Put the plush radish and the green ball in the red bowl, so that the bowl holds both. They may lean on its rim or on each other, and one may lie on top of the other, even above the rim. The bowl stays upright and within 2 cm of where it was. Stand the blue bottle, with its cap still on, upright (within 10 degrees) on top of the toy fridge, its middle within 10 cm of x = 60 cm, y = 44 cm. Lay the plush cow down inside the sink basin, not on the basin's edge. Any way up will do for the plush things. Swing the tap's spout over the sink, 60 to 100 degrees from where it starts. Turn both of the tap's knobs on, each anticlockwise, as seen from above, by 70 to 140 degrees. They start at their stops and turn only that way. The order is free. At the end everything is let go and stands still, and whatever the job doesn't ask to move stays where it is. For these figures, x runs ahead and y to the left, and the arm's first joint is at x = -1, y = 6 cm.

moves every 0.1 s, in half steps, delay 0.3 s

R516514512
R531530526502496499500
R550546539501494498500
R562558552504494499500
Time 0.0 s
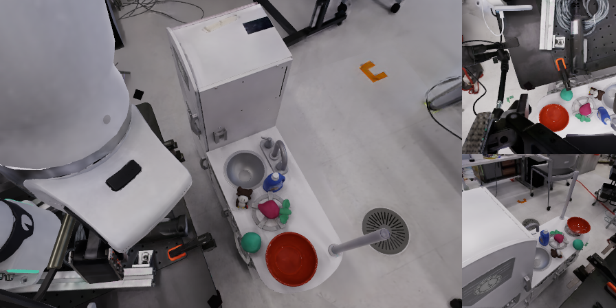C565 R465593270487599489489510599088e355510268

R566564557504494499500
R550550545
R552546547502498499493
R557544549504498499493
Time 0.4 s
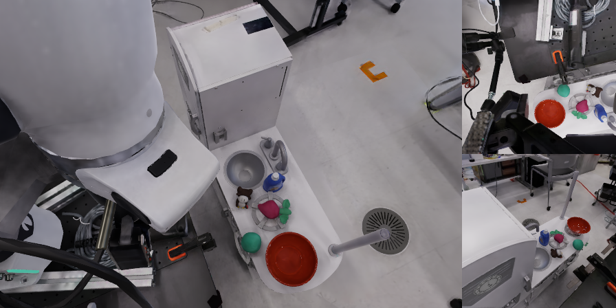C565 R471599274489599488485510598088e362507269

R566548557506498498495
R555538548
R557542549504498499500
R562546552
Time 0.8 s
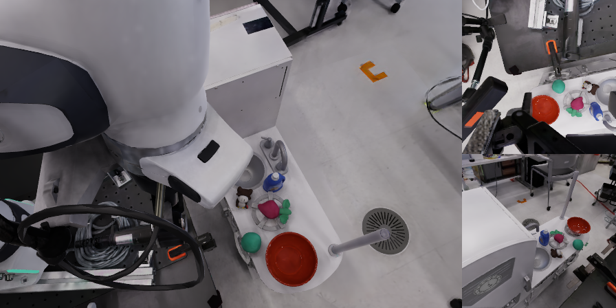C565 R478607280489599489482509598080e372504270

R568552559504496499500
R557542549
R559546549504498499496
R561548550504498499495
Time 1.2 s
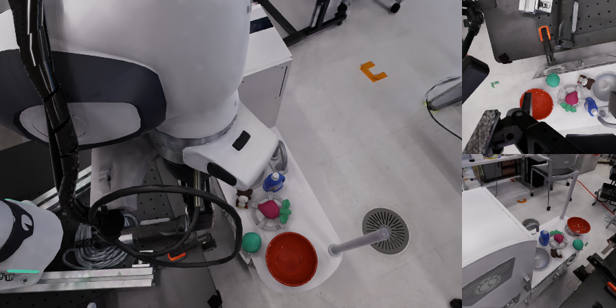C565 R485614286490599489479508597080e382503272

R568554557506498498500
R555544548
R555550550504498499500
R557554549504498499500
